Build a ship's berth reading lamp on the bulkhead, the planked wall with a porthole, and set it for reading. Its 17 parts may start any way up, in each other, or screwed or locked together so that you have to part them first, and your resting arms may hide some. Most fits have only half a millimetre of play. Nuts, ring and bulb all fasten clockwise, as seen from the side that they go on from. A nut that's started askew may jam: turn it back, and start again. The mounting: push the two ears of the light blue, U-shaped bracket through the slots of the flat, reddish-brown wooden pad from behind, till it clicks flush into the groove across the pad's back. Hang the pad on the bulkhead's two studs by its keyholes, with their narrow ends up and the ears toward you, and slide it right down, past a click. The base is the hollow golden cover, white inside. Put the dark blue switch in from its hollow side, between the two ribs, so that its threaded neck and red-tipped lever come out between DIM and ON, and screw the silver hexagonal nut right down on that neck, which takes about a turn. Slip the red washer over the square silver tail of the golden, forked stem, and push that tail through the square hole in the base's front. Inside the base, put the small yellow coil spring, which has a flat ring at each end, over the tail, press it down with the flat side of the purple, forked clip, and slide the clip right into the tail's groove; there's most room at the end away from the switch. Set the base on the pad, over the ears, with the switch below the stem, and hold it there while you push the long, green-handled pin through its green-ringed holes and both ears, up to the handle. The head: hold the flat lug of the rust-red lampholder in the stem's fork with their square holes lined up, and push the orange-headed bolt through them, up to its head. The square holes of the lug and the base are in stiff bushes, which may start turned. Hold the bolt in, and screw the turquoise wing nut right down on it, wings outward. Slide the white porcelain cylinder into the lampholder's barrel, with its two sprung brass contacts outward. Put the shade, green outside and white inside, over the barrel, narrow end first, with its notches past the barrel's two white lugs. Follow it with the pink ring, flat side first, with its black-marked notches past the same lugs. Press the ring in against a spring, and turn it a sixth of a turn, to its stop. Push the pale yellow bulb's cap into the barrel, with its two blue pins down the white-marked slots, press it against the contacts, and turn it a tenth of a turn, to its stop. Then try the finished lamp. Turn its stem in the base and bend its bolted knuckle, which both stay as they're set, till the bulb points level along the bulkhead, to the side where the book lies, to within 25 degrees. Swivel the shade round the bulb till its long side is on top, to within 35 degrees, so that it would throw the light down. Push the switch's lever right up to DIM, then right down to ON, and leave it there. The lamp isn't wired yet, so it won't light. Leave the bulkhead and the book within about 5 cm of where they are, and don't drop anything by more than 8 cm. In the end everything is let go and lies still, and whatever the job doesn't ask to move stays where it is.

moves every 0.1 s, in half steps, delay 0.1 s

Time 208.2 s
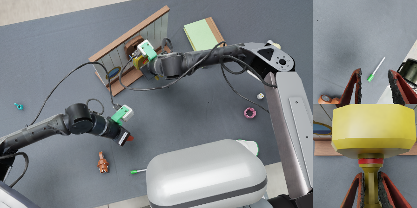C574 R495711344469585542578498562014 L477718281547588494570458442029

R504496499
R500496508502500500490
R498496510
R495496511
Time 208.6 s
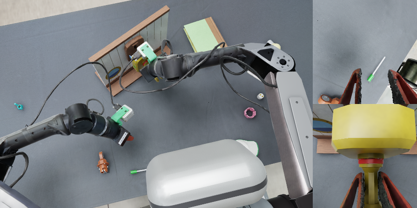C574 R495711344469585541578498563014 L477718281547588494570458442029

R498496508
R501496506
R500496502
R500496502
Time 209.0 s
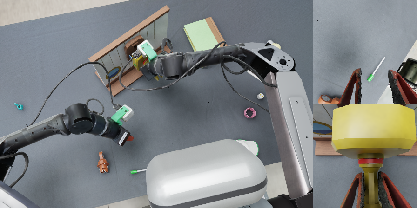C574 R495711345469585542578498562014 L477718281547588494570458442029

R500496502
R500496502
R500496502
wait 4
R497500505
R493500511
